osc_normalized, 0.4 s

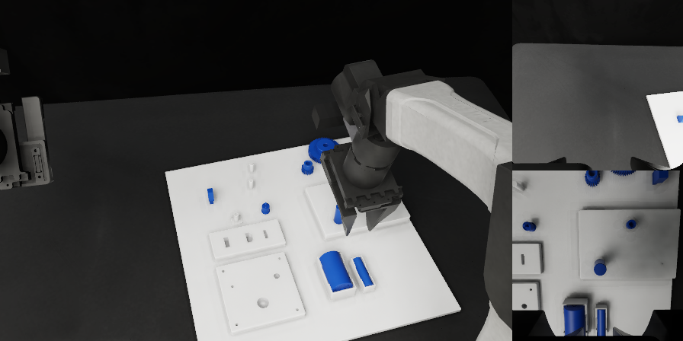R 298 -199 92, 22 4 -97, 12 -99 -1, 33. L 342 251 218, 74 -1 -67, 1 -100 2, 74. Camera -126 4 706, 67 -8 -74, -13 -99 0

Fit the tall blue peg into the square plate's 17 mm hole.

[0.237, 0.040, -0.067, 0.017, -0.180, 0.019, 0.15, 0.000, 0.000, 0.000, 0.000, 0.000, 0.000, -0.99]
